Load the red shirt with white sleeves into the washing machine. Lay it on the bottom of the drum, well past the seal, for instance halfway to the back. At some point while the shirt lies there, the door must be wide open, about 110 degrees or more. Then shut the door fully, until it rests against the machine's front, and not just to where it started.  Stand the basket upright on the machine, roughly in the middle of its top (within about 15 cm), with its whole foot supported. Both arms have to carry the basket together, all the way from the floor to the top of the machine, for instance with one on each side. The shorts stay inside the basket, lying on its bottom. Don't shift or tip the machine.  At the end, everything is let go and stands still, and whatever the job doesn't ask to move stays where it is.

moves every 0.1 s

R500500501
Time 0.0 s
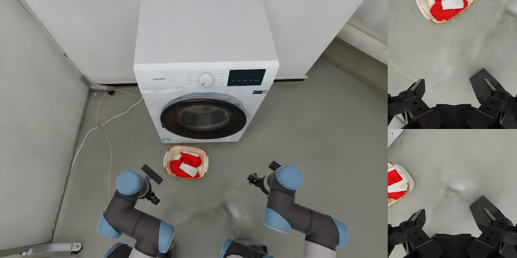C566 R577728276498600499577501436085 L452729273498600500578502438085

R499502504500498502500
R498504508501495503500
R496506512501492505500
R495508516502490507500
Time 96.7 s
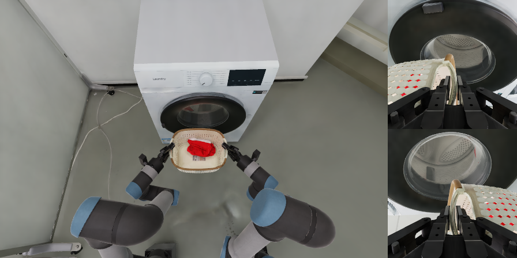C566 R543744335434518573512598487010 L475743335555516582509401513010

R503483500 L503484499499499500490
R502489500 L502490499
R502489501 L502490500
R502487501 L501489500
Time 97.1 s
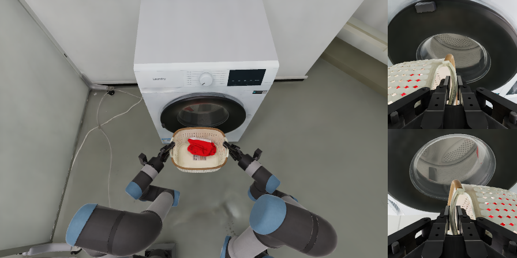C566 R544739335434518573512598487010 L476739334554517582509401514010

R502482501 L502484500
R502482501 L502484500
R503483501 L502484500500499500490
R503482501 L502484500
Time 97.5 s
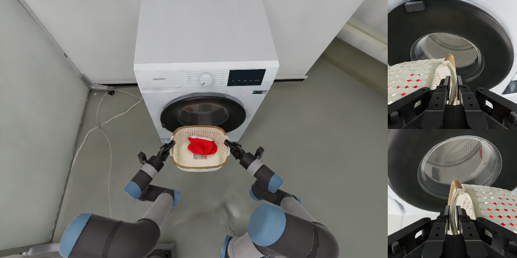C566 R545733335434518573512598487010 L477733334554517583509401514010

R503482501 L502484500
R502482501501501500490 L502484500
R502488501 L501489501
R502488501 L501489501
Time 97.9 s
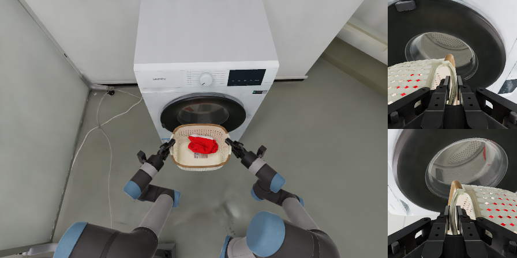C566 R546728335434517574511599487010 L477728334553517583509401514010

R502487501 L501488501501499500490
R502482501 L501484500
R502482501 L501483500
R502482501 L501483501
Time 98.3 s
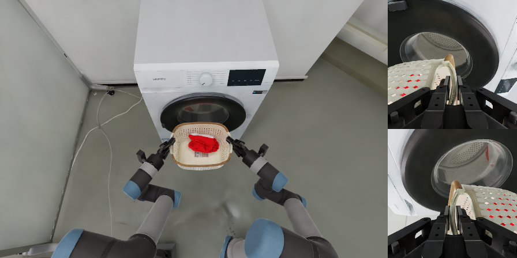C566 R546723335434517574511599487010 L478723334553516583509401513010

R502482501 L501483501
R502482501501501499490 L501484501
R502482501 L501483501
R502482501 L501483501
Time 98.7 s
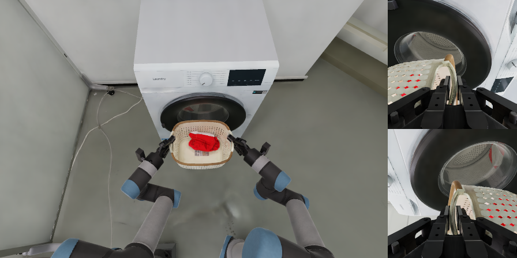C566 R547717336435517574512599488010 L478717334553516583509401513010

R502482501 L501483501
R501482501 L501483500
R501482501 L501483501500499500490
R501482501501500500490 L501483501
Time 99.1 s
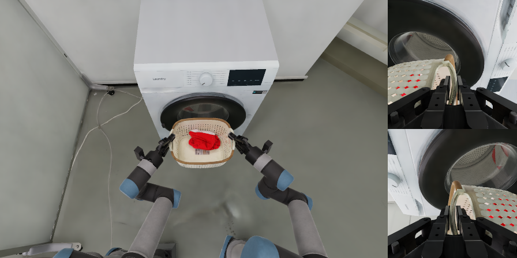C566 R547711336435517574512599488010 L479711334552516584509401513010

R501482501 L501483501
R501482501 L500483501
R501481501501501500490 L500483501
R501487500 L500489501
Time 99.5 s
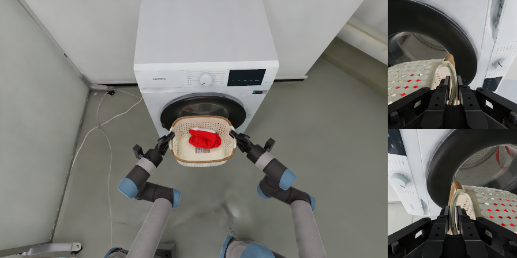C566 R547705336436516575512599488010 L479705334552516584509401513010

R501487500 L500489501501499500490
R501486501 L500488501
R501482501 L500483501
R500482501 L500483501
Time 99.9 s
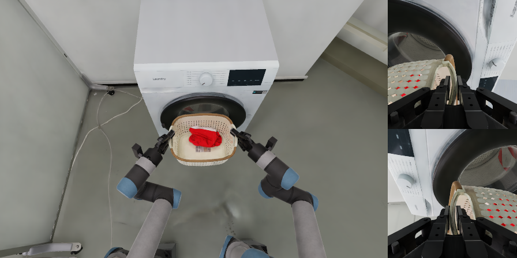C566 R547700336436516575512599488010 L479700334552516584509401513010

R500482500501501499490 L499483501
R500482500 L499482502
R500482500 L500482502
R500482501 L499483502
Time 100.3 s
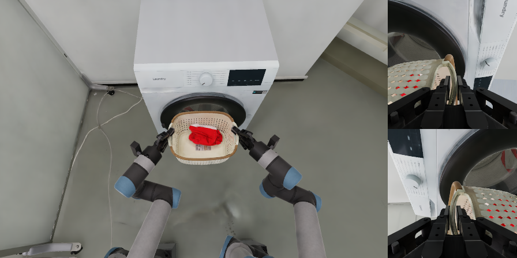C566 R548695336437516576512599489010 L479694334552515584509401513010

R500481501 L499483501
R499481500501501500490 L499483501
R499481500 L499483501
R499482500 L499483501
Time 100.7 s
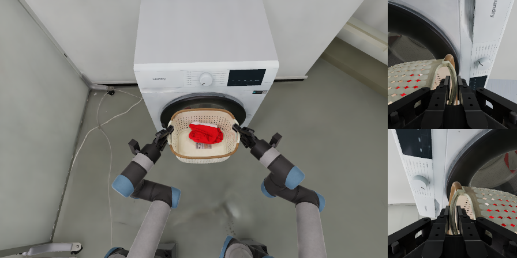C566 R548688336438516576512599489010 L479688334552515584509401513010

R499482500 L499483501
R499482500 L499483501
R499481500 L499483502501499500490
R499481500501501500490 L499483502
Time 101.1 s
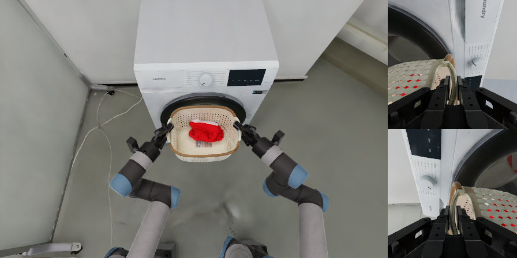C566 R548683336438516577512599489010 L479682334551515584509401512010

R499487500 L499489502
R499488500 L498489501
R499486500 L498487501
R499481500 L498483502
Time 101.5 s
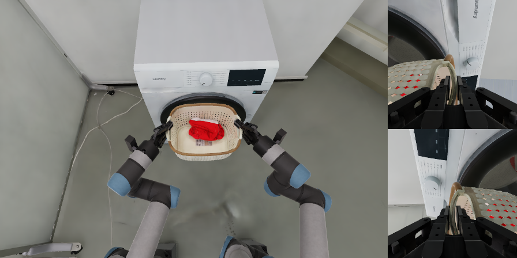C566 R548678336438516577511599489010 L479678334551515585509401512010

R499481500 L499483502
R499481500501500499490 L499483502
R499481500 L498483501
R499481500 L498483501
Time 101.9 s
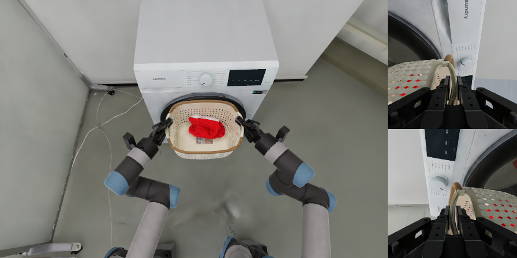C566 R548672336439516577512599489010 L480672334551515585509401512010

R499481500501501500490 L498483501
R499481500 L498483502
R499481500 L498483502
R499481500 L498483502501499501490
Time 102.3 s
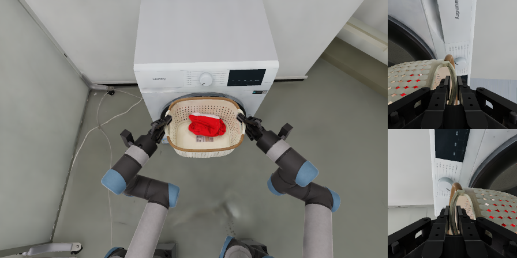C566 R548666336439515578511599490010 L480666334551515585509401512010

R499481500 L498483501
R499481500502500499490 L498483501
R499481499 L498483502
R499481499 L498483502
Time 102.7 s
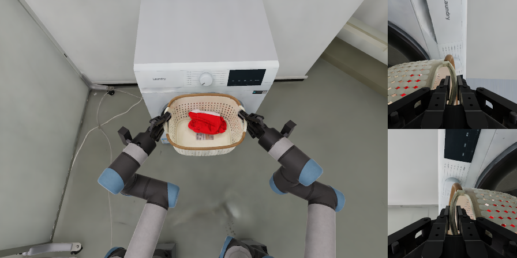C566 R548660336440515578512599491010 L480659334551514585510401511010

R499481500500501500490 L498483502
R498487500 L498490501
R499487500 L498490502
R499486499 L498488502
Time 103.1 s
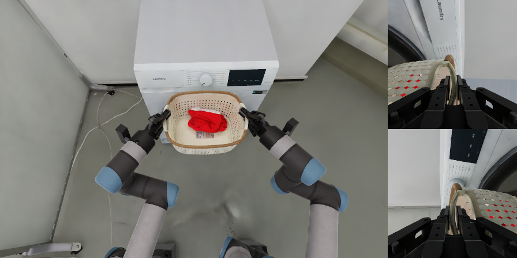C566 R548656337440515579512599490010 L480655334551514585510401511010

R499481499 L498483502
R499481499501500500490 L498484501
R499480499 L498484501
R499481499502501500490 L498484501500499500490
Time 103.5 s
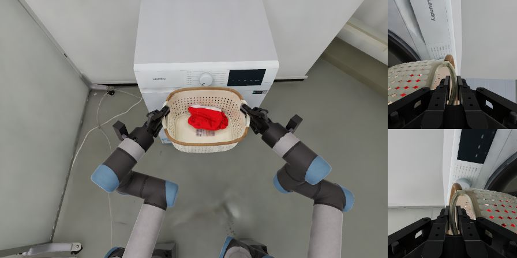C566 R548650337441514579511599491010 L480649334551514585510401511010

R499481500 L498483502
R499481500 L498484502
R499486500 L498489502
R499487500 L498490502
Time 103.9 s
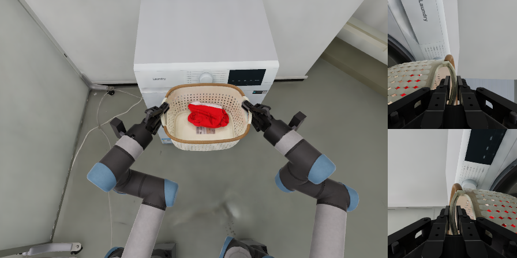C566 R548644337441514580511599491010 L480644334551514585510401511010

R499486500 L498488502500499500490
R499481500 L498484503
R499481500501501499490 L498484503
R499481500 L498484503
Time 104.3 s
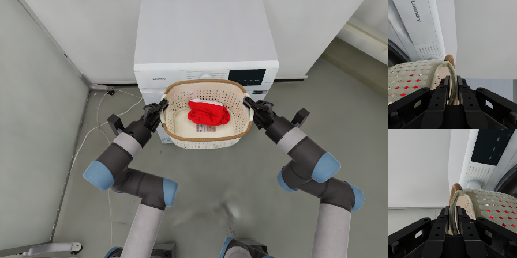C566 R548639337442514580512599492010 L480638334551514585509401510010

R499482500 L498484503500498500490
R499481501 L498484503
R499482501 L498485504
R498481502 L498486505
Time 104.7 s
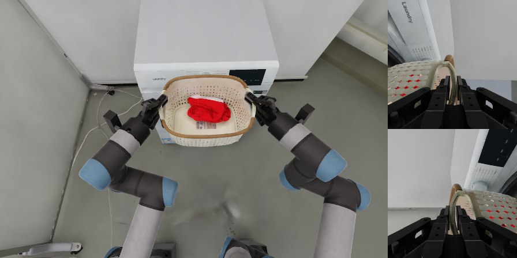C566 R548633337442514581512599492010 L480632334550513586509401510010

R499483503 L498486507
R499482505501501500490 L498486508
R499483505 L498487509
R498483505 L498487509500499500490
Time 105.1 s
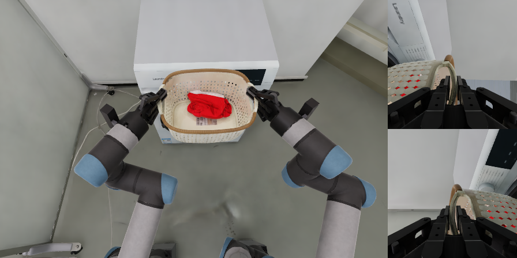C566 R548627339443513581512599492010 L480626336550513586509401510010

R498483505 L498487509
R498483505 L498487508
R498483505 L498487508
R499485507 L498489510
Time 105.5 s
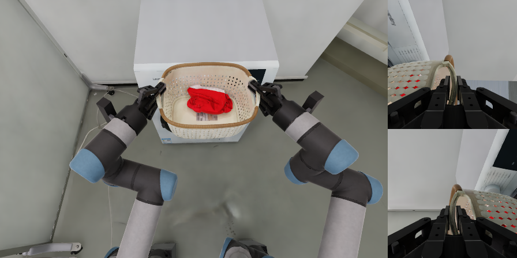C566 R548621340443513581512599492010 L480620337550512586509401509010

R499486509 L498490513
R499487511 L499491515
R499486511 L499490515
R499486511 L498490515
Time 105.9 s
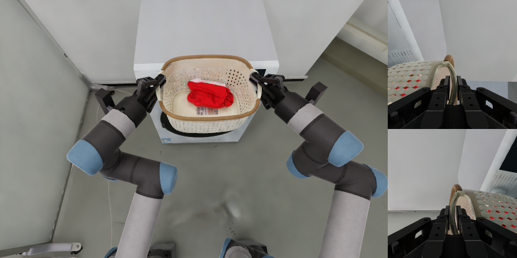C566 R548617344443513581512599492010 L480616341550512586509401509010

R498486511 L498490515
R498487511 L498491515
R499488511 L498492514500499501490
R499490512 L499494516
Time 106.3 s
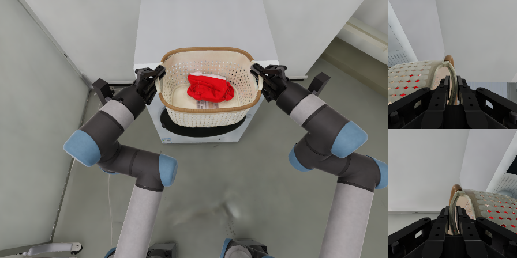C566 R548612348443513581512599492010 L480611345550512586509401509010

R499491514 L499496518
R499493516 L499497520
R498493516 L498497519
R498493516 L498497519
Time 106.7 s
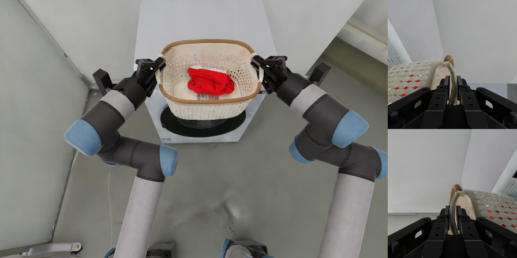C566 R549610353443513581512599492010 L480609350550512586510401509010

R499493515 L498497519
R499493515 L499498519
R499494515 L499498519
R499496516 L499500520
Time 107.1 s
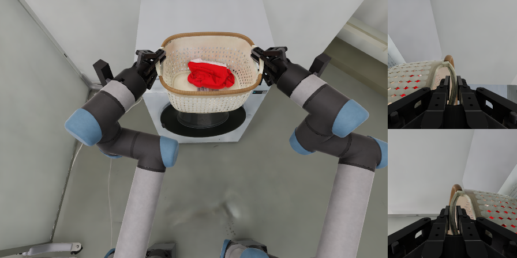C566 R549608359443513581512599492010 L480607356550512586510401509010

R499497516 L499501520
R499498517 L499503521
R498498517 L498503521
R498499517 L499503521
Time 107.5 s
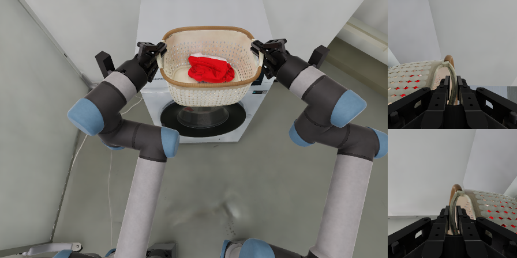C566 R549607365443513581512599492010 L481606362550512586509401509010

R498499517 L499503521
R499499517 L499503520
R498498517 L499503521
R498499517 L499504520
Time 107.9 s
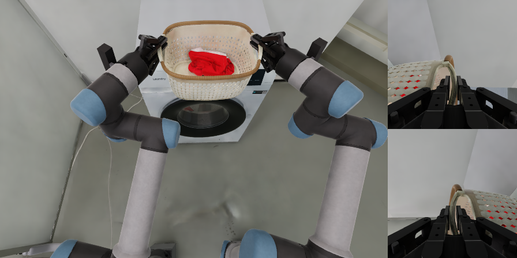C566 R549607371443513581512599492010 L481606367549512586510401509010

R498500517 L499504521
R498501517 L499505520
R499501517 L499505521
R498501517 L499505521
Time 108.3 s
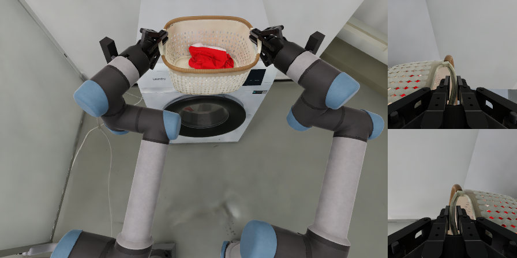C566 R549607376443513581512599492010 L481606373549512586510401509010

R498501517 L499505521
R498501517 L498505520
R498501517 L499506520
R498500511 L499505515
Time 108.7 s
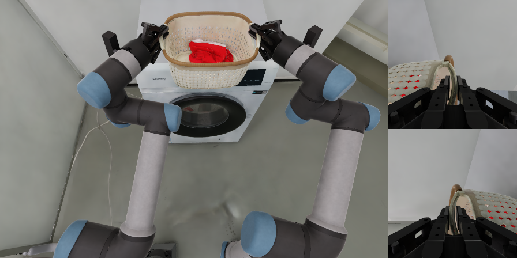C566 R550607382443513581512599492010 L481606379549512586510401509010

R498500511 L499505515
R498501513 L499505516
R498501517 L499506521
R498501517 L499506521
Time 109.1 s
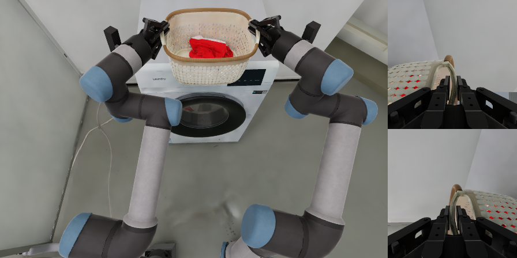C566 R550608387443513581512599492010 L481606384549512586510401509010

R498501517 L499506521
R498501517 L499506521
R498501517 L499506521
R498501517 L499506520
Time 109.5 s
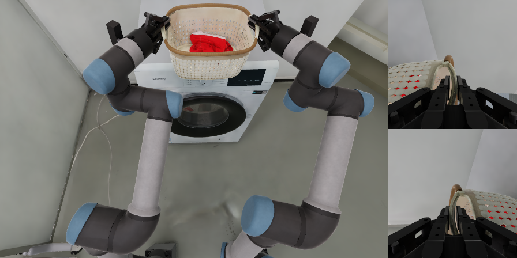C566 R550608393444513581512599492010 L481607390549512586510401509010

R497502517 L498506520
R497502517 L498507520
R498502517 L499507520
R498502516 L499507519
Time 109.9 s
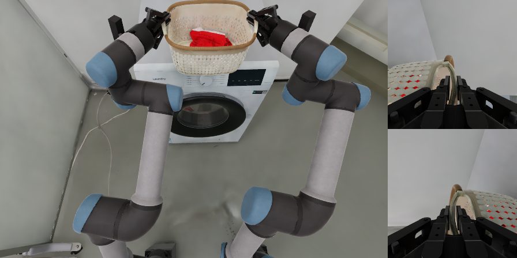C566 R550608399443513581512599492010 L481607396549512586510401509010

R498502514 L499507518
R498503513 L499507517
R498502512 L499506515
R497502511 L498506514
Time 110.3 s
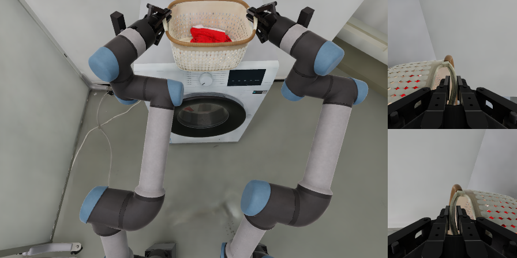C566 R550609403443513581512599492010 L482608400549512586510401509010

R497502509 L498506513
R497502509 L498507512
R498502507 L499506511
R497503506 L498508509
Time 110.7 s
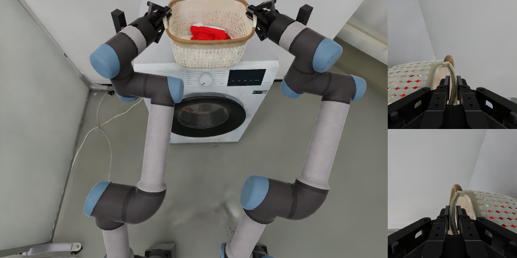C566 R550609406443513581512599492010 L482608403549512586510401509010

R497505505 L498509508
R497505505 L498510508
R497504504 L498508507
R497504504 L498508507
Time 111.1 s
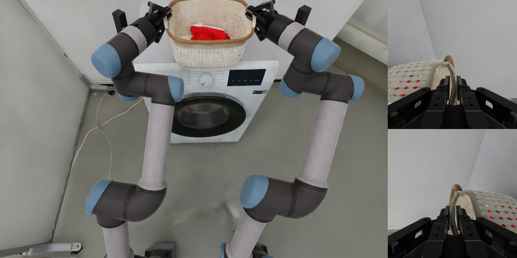C566 R550611407443513581512599492010 L482610404549512586510401509010

R497503503 L498508506
R497503503 L498508506
R497503503 L498507506
R497504503 L498508506
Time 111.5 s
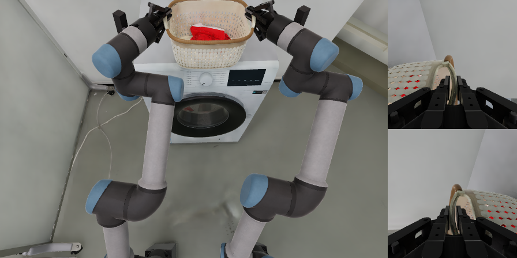C566 R550611408443513581512599492010 L482610405549512586510401509010

R498503503 L499508506
R498503503 L499508506
R497502502 L498506505
R497503503 L498507506
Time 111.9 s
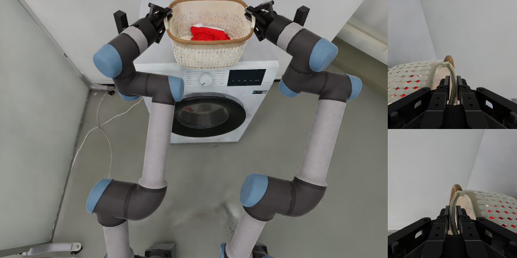C566 R550612409443513581512599492010 L482611406549512586510401509010

R497504503 L498507506
R497503503 L498507506
R497503502 L498507505
R497503502 L498507505
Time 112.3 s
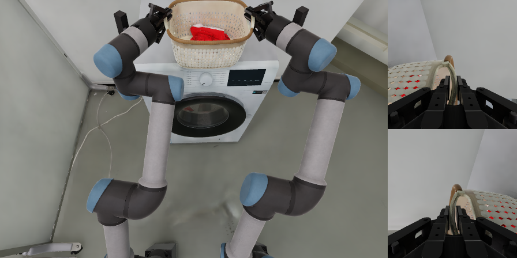C566 R550613410443513581512599492010 L482612407549512586510401509010

R498503502 L499507505
R497502501 L498506504
R497501501 L498505504
R497501501 L498505504
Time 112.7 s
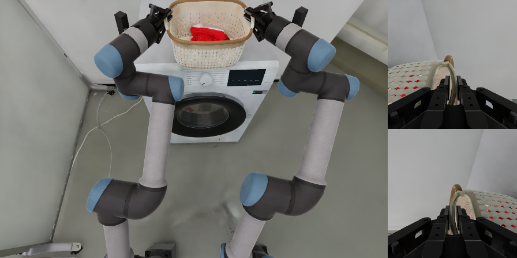C566 R550614410443513581512599492010 L482612407549512586510401509010

R497500500 L498504503
R497501500 L499505503
R498501500 L499504503
R498499500 L499502502
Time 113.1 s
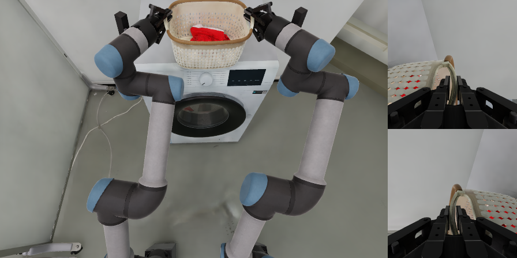C566 R550614410443513581512599492010 L481613407549513586510401509010

R498499500 L499502502
R498499499 L499502502
L500502502
L500502501
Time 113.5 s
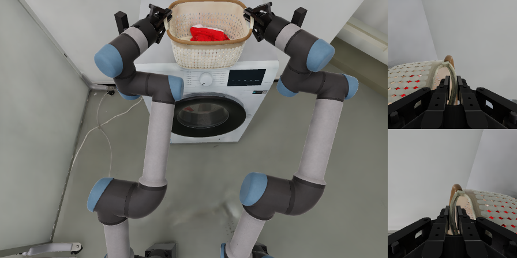C566 R550614410443513581512599492010 L481613408549513586510401509010

R499498499
R499498499
R498498499
R499498499
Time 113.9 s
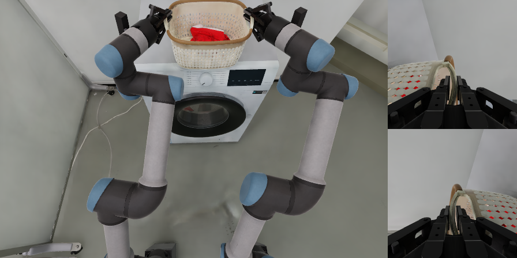C566 R550614410443513581512599492010 L481614408549513586510401509010

R499498499501500500515 L500500500500500500515
R499498499501500500515 L500500500500500500515
R499498499501500500515 L500500500500500500515
R499498499500500500505 L500500500500500500506
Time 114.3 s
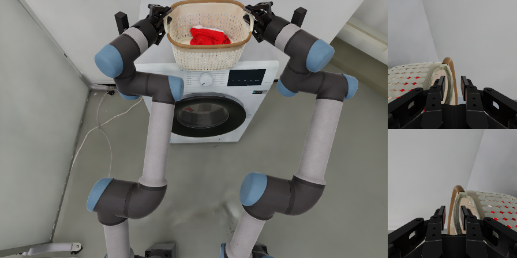C566 R550614410443513581512599493025 L481614408549513586510401509025

hold
hold
hold
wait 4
R500502500 L500502500
